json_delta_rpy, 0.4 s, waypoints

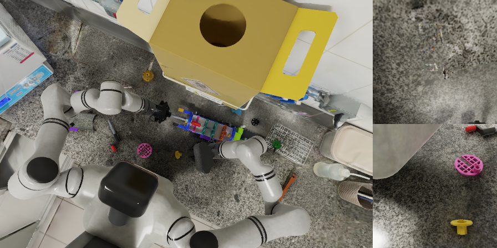R 201 -112 48, -28 46 -84, 85 53 0, 22. L 309 43 65, 15 -38 -91, 99 8 13, 7. Camera 216 -84 933, 10 4 -99, 41 -91 0

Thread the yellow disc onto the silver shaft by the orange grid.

{"right": {"position": {"x": -6.0, "y": 7.8, "z": -4.2}, "rotation": {"roll": -0.2, "pitch": 0.4, "yaw": 0.0}, "grip": 0.43}, "left": {"position": {"x": 0.2, "y": 0.1, "z": 0.1}, "rotation": {"roll": -0.1, "pitch": 0.0, "yaw": 0.0}, "grip": 0.00}}
